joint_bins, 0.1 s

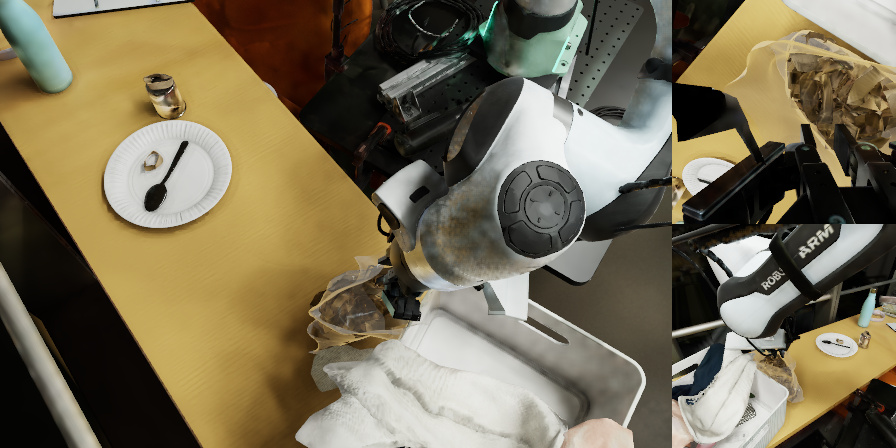R joints 54 25 -42 -110 -4 122 73, 580 92 219, -4 -34 -94, 83 51 -22, 22. Camera 851 221 919, -36 -28 -89, -61 79 0

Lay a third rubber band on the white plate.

128 128 128 128 128 128 128 62
